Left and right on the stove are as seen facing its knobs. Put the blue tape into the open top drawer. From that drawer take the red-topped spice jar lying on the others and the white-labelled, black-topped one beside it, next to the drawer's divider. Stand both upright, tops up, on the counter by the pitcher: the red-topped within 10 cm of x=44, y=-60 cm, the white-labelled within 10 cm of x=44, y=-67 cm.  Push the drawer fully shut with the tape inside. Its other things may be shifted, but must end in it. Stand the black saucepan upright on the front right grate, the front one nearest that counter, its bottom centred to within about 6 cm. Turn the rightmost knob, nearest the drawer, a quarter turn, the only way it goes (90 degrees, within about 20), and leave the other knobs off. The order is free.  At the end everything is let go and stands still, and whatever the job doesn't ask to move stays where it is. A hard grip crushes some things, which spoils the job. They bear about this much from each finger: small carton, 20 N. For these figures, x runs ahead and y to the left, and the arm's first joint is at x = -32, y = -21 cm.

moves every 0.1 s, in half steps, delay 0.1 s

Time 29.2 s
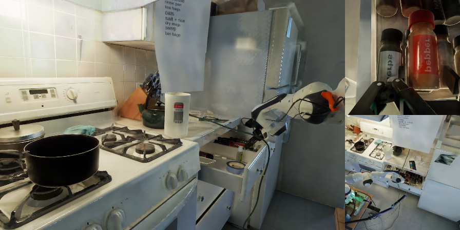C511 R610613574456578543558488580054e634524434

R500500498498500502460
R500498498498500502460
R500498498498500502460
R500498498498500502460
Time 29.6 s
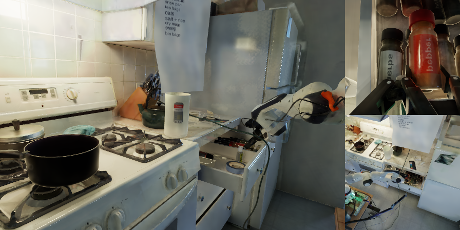C511 R610613574456579543558489580041e634524434

hold
hold
hold
hold
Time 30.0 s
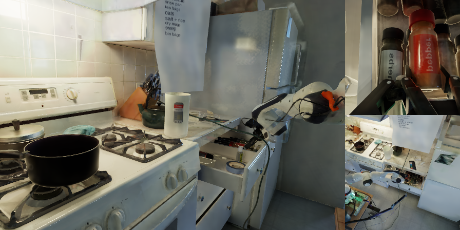C511 R610613574455579542558490581041e635524434

hold
hold
R502474498
R505448493
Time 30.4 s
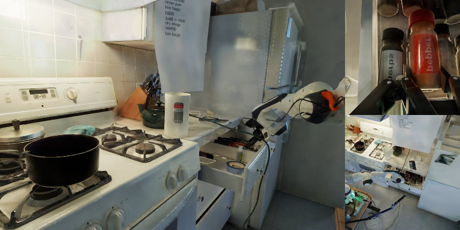C511 R610613574455579542558490581041e635523434

R506408487498500498490
R510378479497498495490
R501352464491498492490
R489338447485496491490
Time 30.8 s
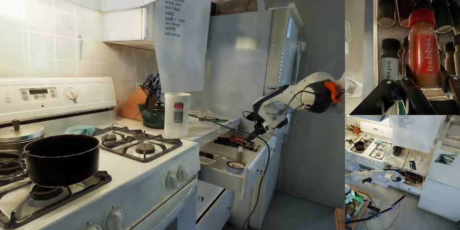C511 R611600574455578543559490580041e634512434

R461344424482498488490
R436358407480500486490
R413382390482502487490
R400402380484502487490
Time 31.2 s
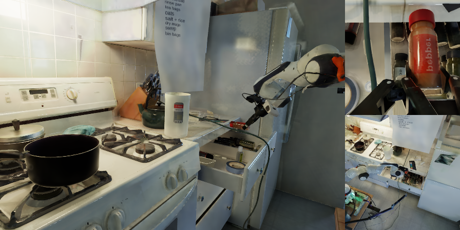C511 R605575568456582537558494581041e631490429

R393432372488502490490
R393452372491502492490
R399482376497504495490
R402502382501504496490
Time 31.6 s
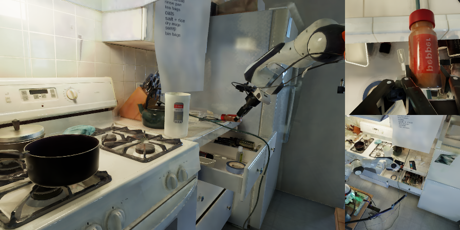C511 R586563552457585531558499582041e623472419

R401518386504504499490
R396522391506504503490
R393520395507504505490
R395518399509504506490
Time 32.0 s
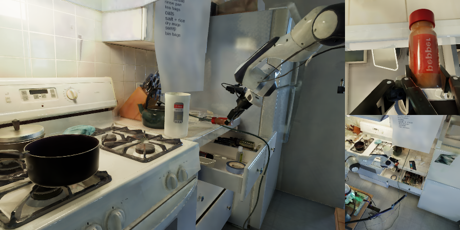C511 R570566535456585530559502581041e617463410

R412510417509502504490
R427506432510500502490
R460498462510498500490
R484492487509498498490
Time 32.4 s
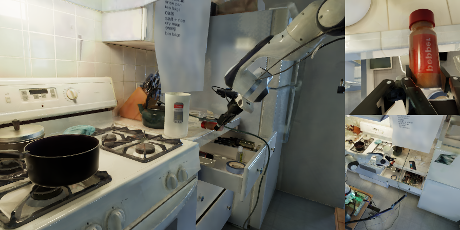C511 R555570520454583531560504580041e614460405

R499490506509498498490
R503488515509500498490
R501490516509500498490
R501490516509500498490
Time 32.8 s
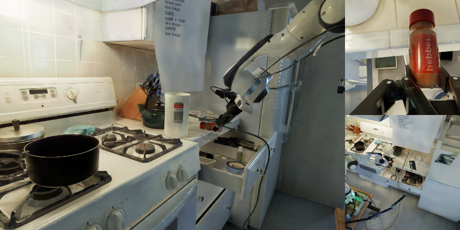C511 R554570518454583531560503580041e614458403

R497492514509498498490
R496496509506498499490
R493498505
R493500503
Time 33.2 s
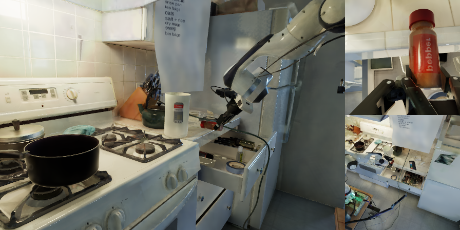C511 R555569520455582534560500580041e614458403

R495500503
R497500504
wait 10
R500504502
R500504502
R500504502
R502522500
R504540499
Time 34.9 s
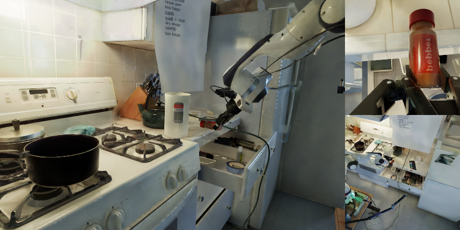C511 R555568520454582535560500580041e614459404

R505554497
R506562499
R504562501
R502558502
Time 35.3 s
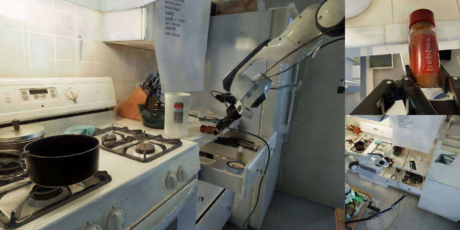C511 R555575519454582534560501580041e614461406

R497562504
R493570503
R489572506
R482574509
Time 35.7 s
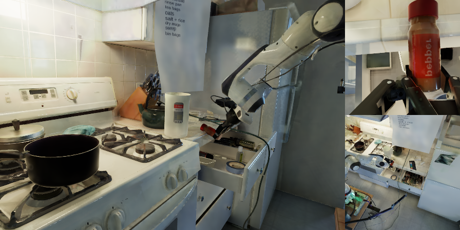C511 R555581520453581535560500580040e613464409

R482562507
R485546505
R496500499505500505490
R506460491510498512490
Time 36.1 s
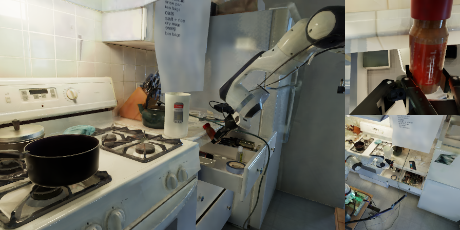C511 R554587521454582535560500580040e613468412

R508422491518498524490
R512394492525498531490
R498392500532498538490
R494414497527498529490
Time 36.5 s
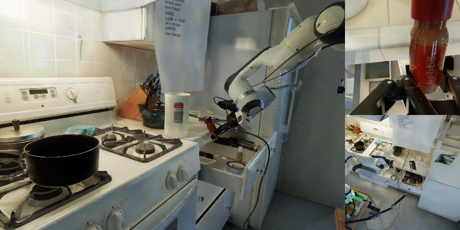C511 R553579523444571542561501579040e619466413

R473426503532496536490
R444442518533494541490
R424450535538494546490
R413478555532496536490
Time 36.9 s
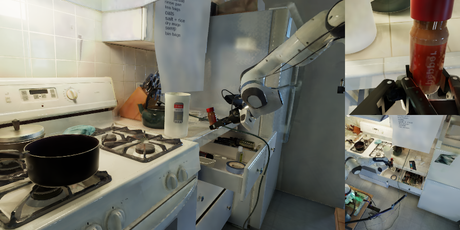C511 R549567525431550552561501579040e625464413

R406508566524498527490
R409532564515498517490
R412540559510498512490
R435534541507498507490
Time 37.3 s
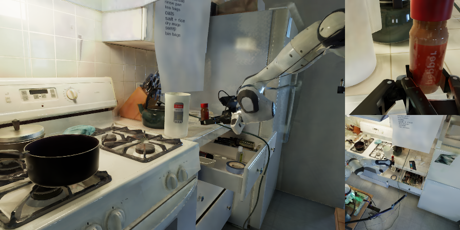C511 R538565533425533557561500580040e624471419

R459524525
R479514512
R489506504
R490502498
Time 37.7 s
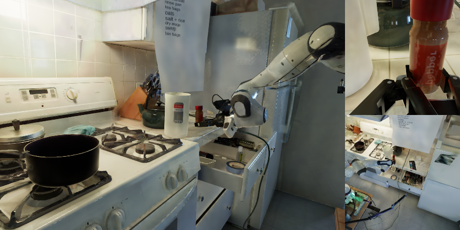C511 R532568538424529558561501579040e621478422

R489504494
R489506492
R491506492
R497504495
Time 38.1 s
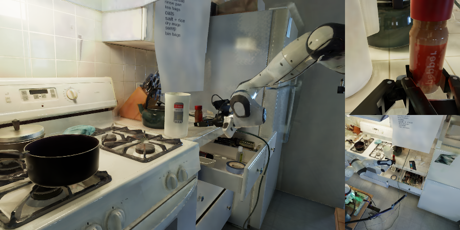C511 R531568538424529558560500580040e620479422

hold
hold
hold
hold
